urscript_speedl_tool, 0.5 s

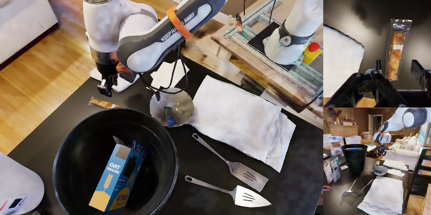R -179 626 397, -13 99 -7, -25 -10 -96, 50. Camera 737, 0 89 46, 100 0 0

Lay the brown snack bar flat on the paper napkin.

speedl(in_tool([-0.020, 0.016, 0.009, 0.00, -0.01, 0.08]), a=5)
rq_move(111)
